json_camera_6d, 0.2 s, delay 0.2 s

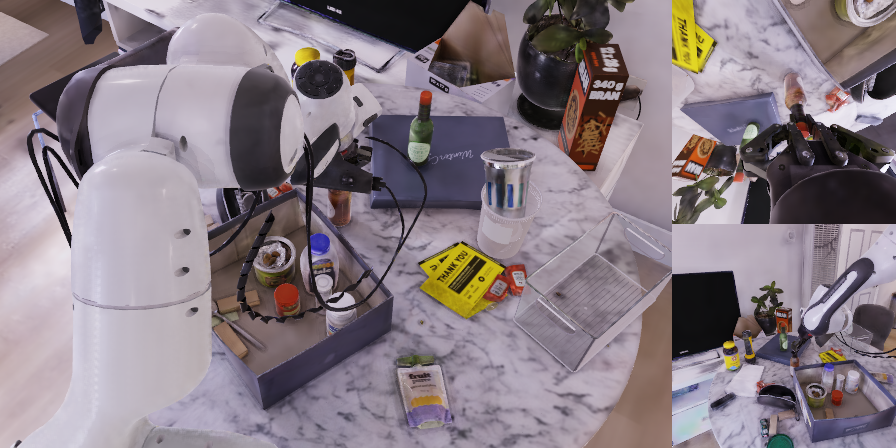R 5 -110 1249, 9 28 96, -98 -16 13, 26. Camera 1039, 0 -65 -76
{"arm": {"position": [0.005, -0.110, 1.249], "rotation": [-0.186, 0.948, -0.259, -0.979, -0.156, 0.133], "gripper": 0.026}}

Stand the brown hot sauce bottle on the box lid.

{"arm": {"position": [0.005, -0.113, 1.244], "rotation": [-0.186, 0.947, -0.263, -0.979, -0.155, 0.136], "gripper": 0.000}}
